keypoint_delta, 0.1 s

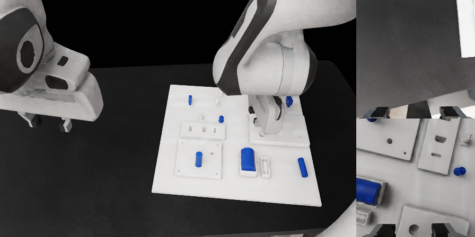R 187 613 616, -4 100 1, -15 -2 99, 31. L -226 453 436, 0 100 0, 98 0 -18, 43. Camera 710, 0 71 70, 100 0 0

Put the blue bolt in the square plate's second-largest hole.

R528502523504500482510501511 L500500500504500500496500501
